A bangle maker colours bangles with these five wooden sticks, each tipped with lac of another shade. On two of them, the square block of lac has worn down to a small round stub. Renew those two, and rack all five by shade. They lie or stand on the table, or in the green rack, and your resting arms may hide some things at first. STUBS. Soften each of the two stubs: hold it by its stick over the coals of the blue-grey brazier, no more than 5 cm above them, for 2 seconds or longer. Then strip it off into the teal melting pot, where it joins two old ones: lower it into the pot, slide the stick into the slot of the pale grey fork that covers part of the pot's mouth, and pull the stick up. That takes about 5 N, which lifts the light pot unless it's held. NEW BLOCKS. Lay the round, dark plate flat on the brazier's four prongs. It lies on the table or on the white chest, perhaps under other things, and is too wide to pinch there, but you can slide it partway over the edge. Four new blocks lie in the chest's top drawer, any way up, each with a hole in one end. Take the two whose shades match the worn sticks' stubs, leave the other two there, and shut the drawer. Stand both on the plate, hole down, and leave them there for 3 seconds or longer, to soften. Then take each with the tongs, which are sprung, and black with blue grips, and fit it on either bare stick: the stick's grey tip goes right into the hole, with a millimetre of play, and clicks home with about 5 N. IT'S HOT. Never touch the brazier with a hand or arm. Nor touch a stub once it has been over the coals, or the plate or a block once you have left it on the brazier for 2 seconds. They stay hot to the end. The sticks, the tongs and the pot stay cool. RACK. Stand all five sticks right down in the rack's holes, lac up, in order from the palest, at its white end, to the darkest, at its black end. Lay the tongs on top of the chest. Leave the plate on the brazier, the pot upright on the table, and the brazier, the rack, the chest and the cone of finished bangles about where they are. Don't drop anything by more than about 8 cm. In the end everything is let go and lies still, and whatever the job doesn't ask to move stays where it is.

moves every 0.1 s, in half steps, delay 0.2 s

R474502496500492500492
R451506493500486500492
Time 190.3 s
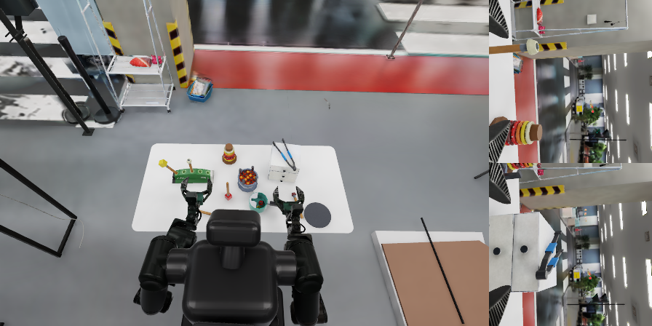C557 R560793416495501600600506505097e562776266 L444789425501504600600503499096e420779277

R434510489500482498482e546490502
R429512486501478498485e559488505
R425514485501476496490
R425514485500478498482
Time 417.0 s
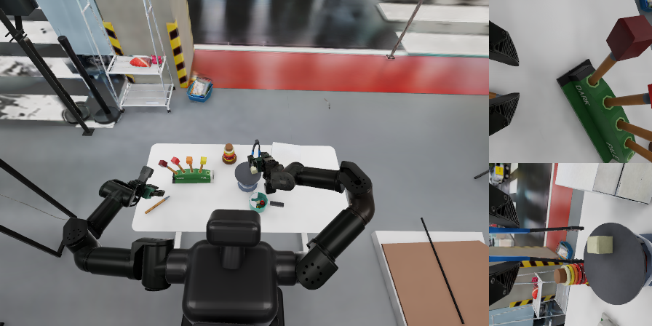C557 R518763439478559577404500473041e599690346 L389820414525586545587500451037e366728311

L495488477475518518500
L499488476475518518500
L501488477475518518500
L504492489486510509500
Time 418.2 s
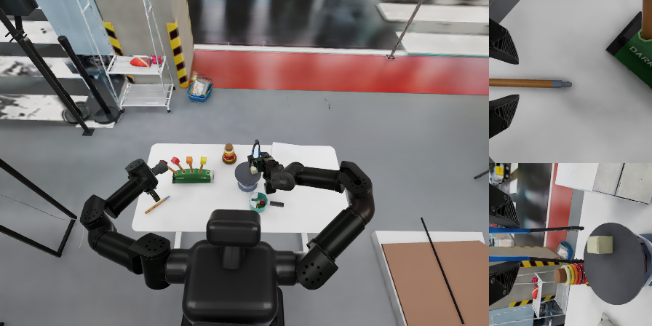C557 R518763439478559577404500473041e599690346 L384818401499600500570500429041e374727329

L496502493492504510500
L503502495493504504500
hold
hold
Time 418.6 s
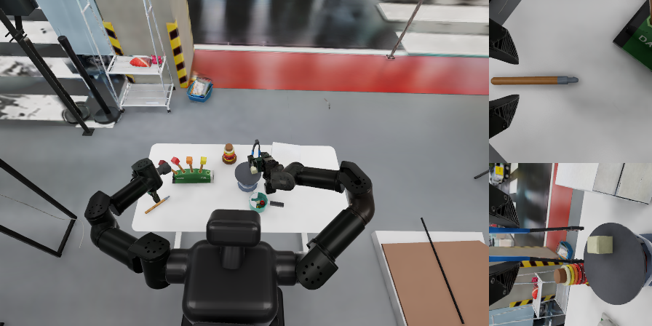C557 R518763439478559577404500473041e599690346 L384818399494600494568500426041e376726332

hold
hold
L502516500
L502532500
L501544496
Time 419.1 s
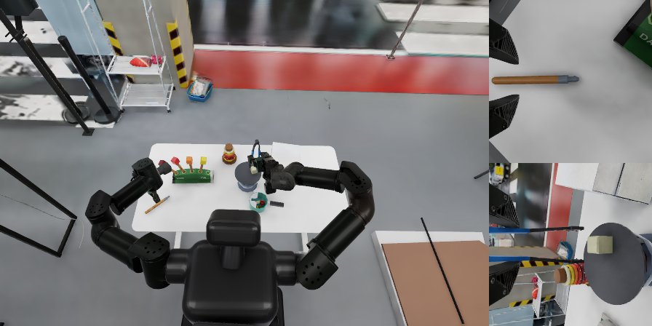C557 R518763439478559577404500473041e599690346 L384818399494600494567500426041e376727333

L500542498500498500500
L500532498
L501524496
L499522496
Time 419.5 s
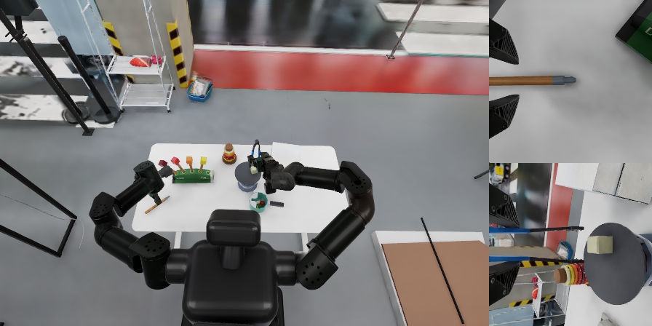C557 R518763439478559577404500473041e599690346 L384826399494600494568500426041e378730334

L500520498
L500512498
L500510498
L500514498
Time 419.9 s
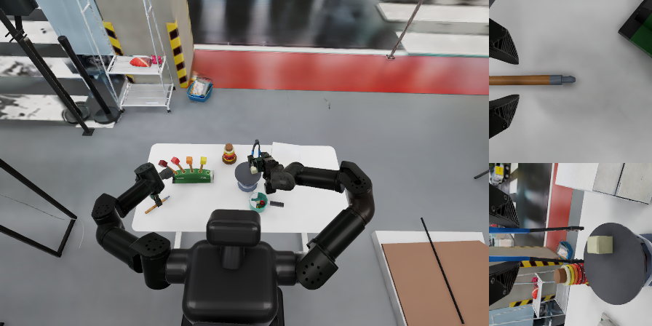C557 R518763439478559577404500473041e599690346 L383830399494600494568500427041e378732334

L500516498
L500516498
L500512498
L501506498500500500460
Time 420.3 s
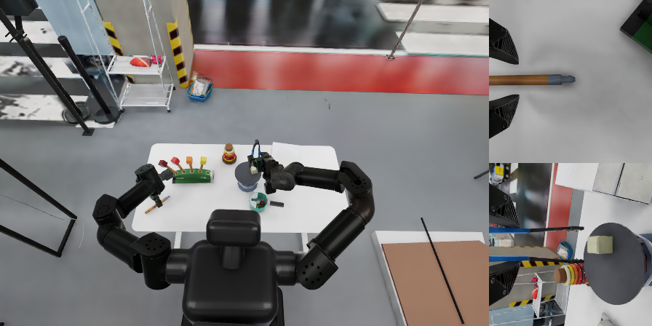C557 R518763439478559577404500473041e599690346 L383832399494600494568500427041e379733334

L502502500500500500460
L502500500500500500468
L502500500500500500487
L502500500500500500487
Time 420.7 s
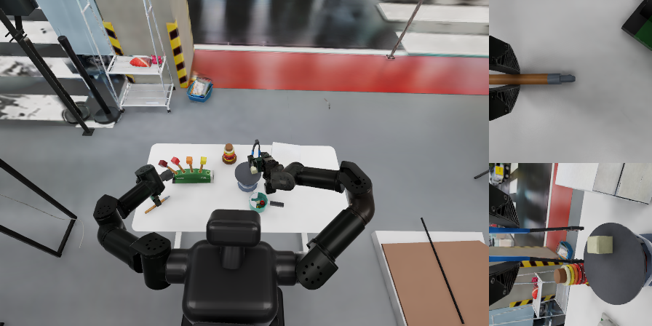C557 R518763439478559577404500473041e599690346 L383833399493600494568500427013e379733334

L502500500500500500487
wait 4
R500516500 L500482500
R500532500 L500464500
R501540498 L497450503
R502534500 L497446503
R500530500 L515458513509500494490
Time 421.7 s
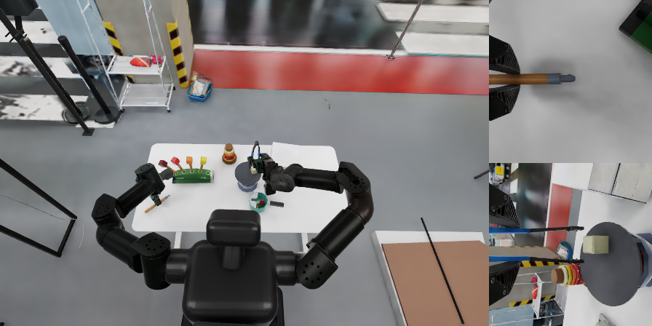C557 R518767439478559578404500473041e598692347 L384829398494600494568500427013e378732333

R500530500 L532474523517500486490
R500528500 L549484526523502482490
R500526500 L560486527525504482490
R500518500 L550490519517504486490
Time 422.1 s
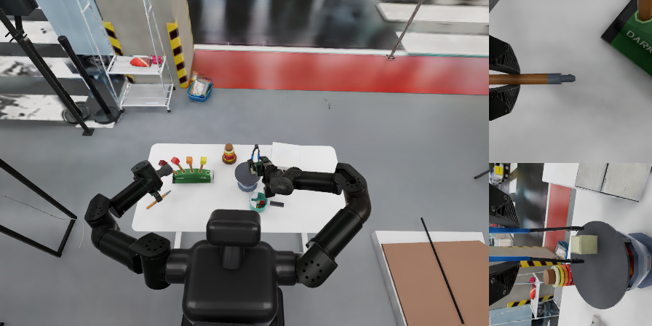C557 R518773439478559578404499473041e598695348 L389822402500600502568501427013e375729330

R500510500500500500460 L547492518515502486490
R500502502500500500460 L557494524519500485490
R500500502500500500468 L554494520517502486490
R500500502500500500467 L555494518517502486490
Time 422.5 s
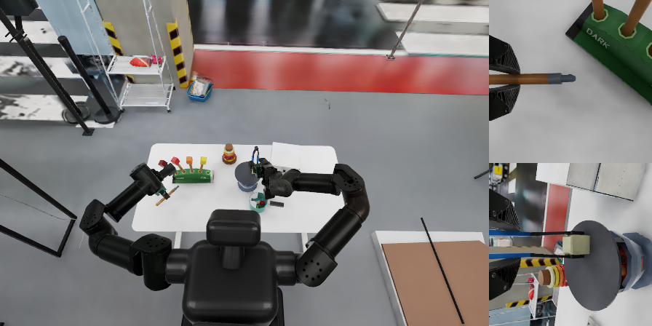C557 R518776439478559577404499473033e597696348 L401820407511598516567505426013e373731325

R500500502500500500467 L560492521521500485490
L560494519520502487490
L559494517518500488490
L568494517519500485490
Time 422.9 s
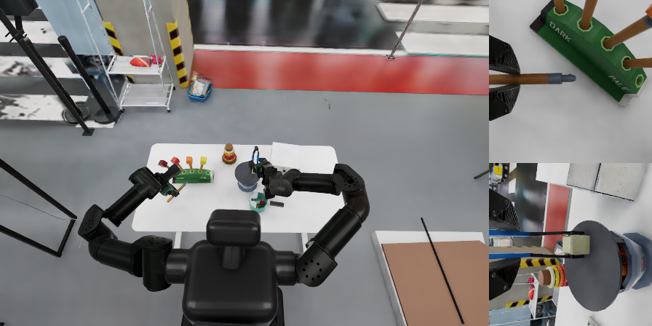C557 R518776439478559577404499473033e597696348 L413818411522593530567508426013e373734322

L565494516517500486490
L564494512517500486490
L569490513521498485490
L563494508517498486490
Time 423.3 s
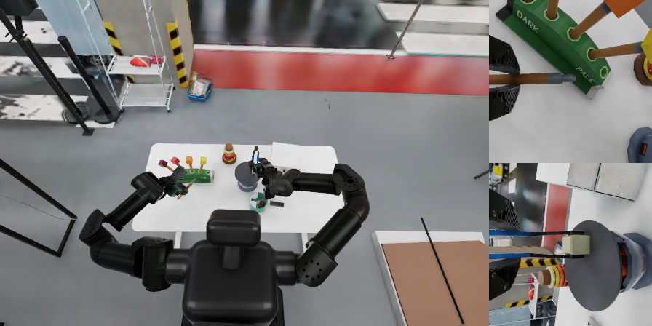C557 R518776439478559577404499473033e597696348 L426816416530585543568512428013e373738318

L565494506517498486490
L568488511521498485490
L564492504517498486490
L562492502517496486490e517540478
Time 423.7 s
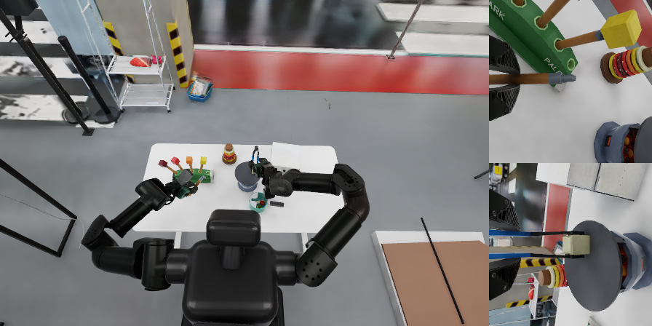C557 R518776439478559577404499473033e597696348 L439814419537574555571516431013e374743315

L569486505519496483490e523544476
L564490500515496484490
L559488499517496486490
L566482499519494485490
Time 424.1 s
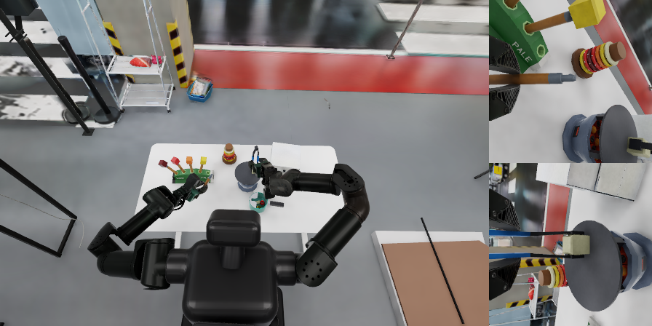C557 R518776439478559577404499473033e597696348 L452811420543562566575517436013e378750311

L562488494515496486490
L554488494513498487490
L542490494512496489490
L534494494508496492490
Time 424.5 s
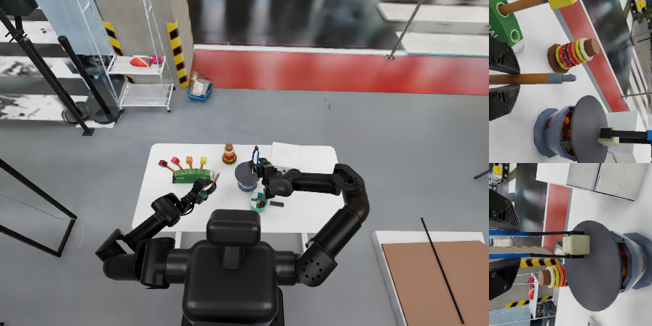C557 R518776439478559577404499473033e597696348 L464807421545548575579518441013e382757308

L530496495507498494490
L524494499507498494490
L514500497
L508502498
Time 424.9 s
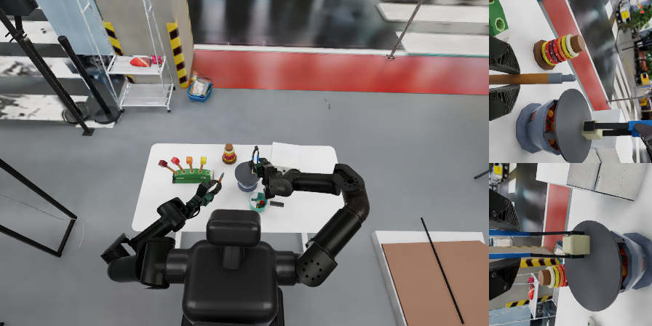C557 R518776439478559577404499473033e597696348 L471805421546540579581517444013e386761306

L508498500503498497490
L514494499505498497490
L514498497503498497490
L514498497503498497490
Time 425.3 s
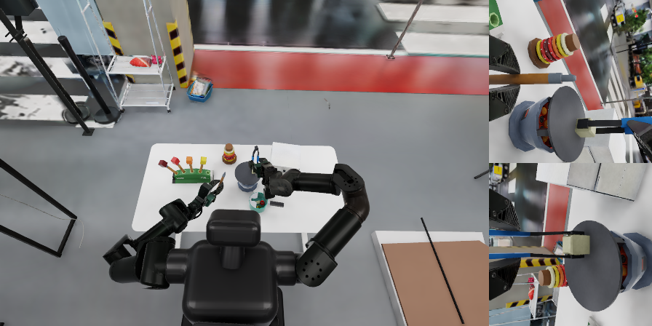C557 R518776439478559577404499473033e597696348 L473804420546537581582517446014e387762305

L510498498
L505502497
hold
hold
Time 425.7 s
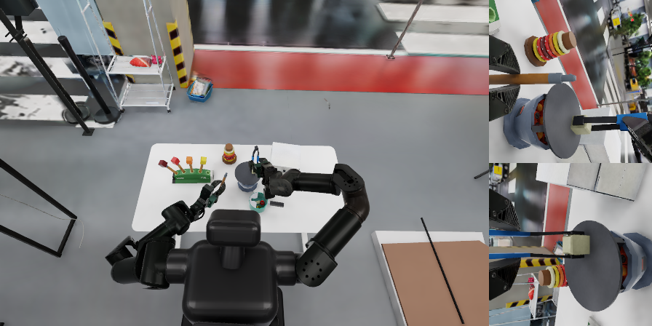C557 R518776439478559577404499473033e597696348 L475803420545535582583517447014e389764304

hold
R500484500
R500470500
R499452502
R499444502
R472442494498510509490
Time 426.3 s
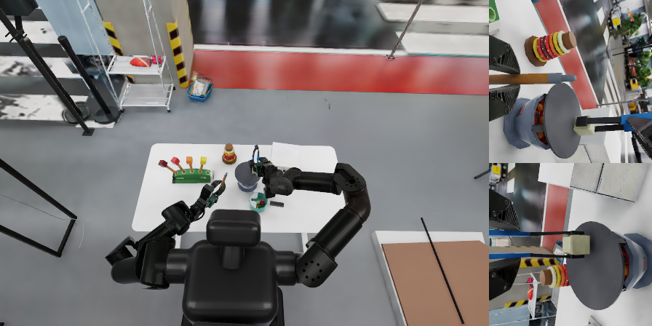C557 R518773438478560577404499473033e597694348 L475803420545535582583517447014e389764304

R443442484493518516490
R414440473490520521490
R409440470487522522490
R416450472488516519490e460506530
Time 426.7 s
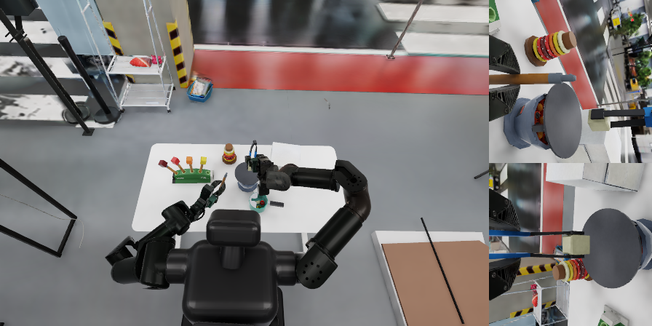C557 R512763436482562576402491484033e595691349 L475803420545535582583517447014e389764304

R431458479493512516490e469512524
R451472483493512514490
R464480488496508509490
R471484490496506507490
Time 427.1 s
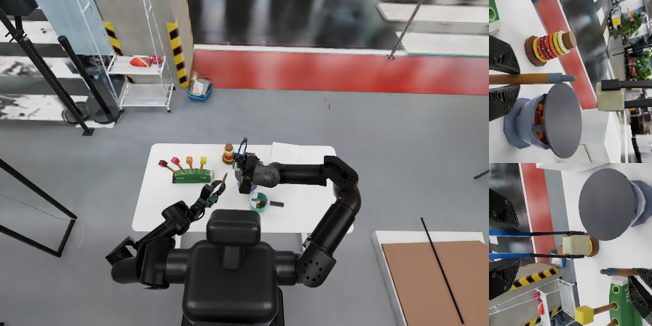C557 R498754431484566573402479498033e587691354 L475803420545535582583517447014e389764304

R475490489494506508490
R476488493496506507490
R487492497499504504490
R493502497
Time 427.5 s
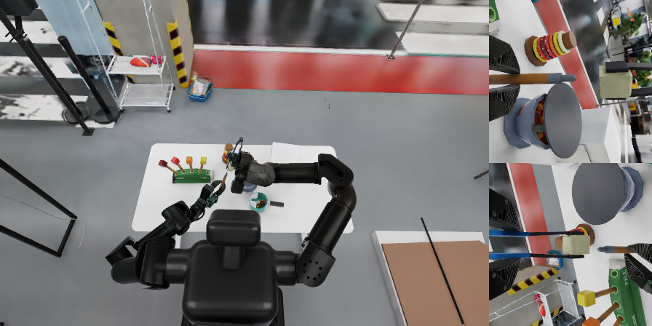C557 R492751429484568571404473504033e584691356 L475803420545535582583517447014e389764304

R495510497
R495516495
R495516497
R495516497
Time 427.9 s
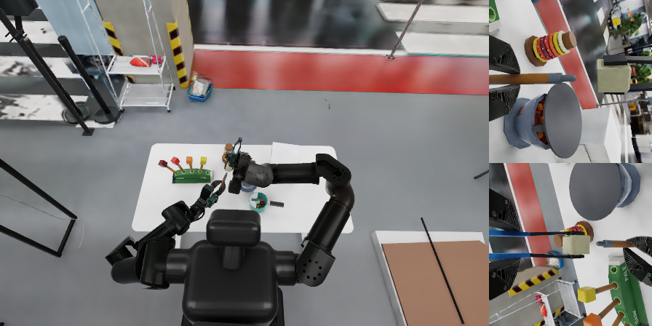C557 R491752429484568571404472505033e582692357 L475803420545535582583517447014e389764304

R495510497
R498504499
hold
hold
